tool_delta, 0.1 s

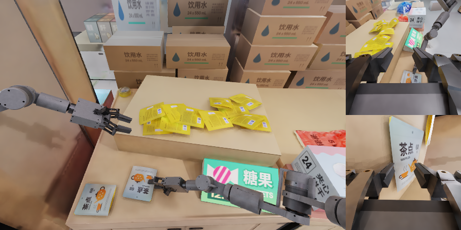R -107 893 412, -80 54 27, -54 -84 5, 44. L -187 496 480, 82 56 15, 14 7 -99, 44. Base. Camera 934, 0 67 74, 100 0 0

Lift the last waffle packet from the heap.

R502515475499501501503 L500500500500500500501 B500500500
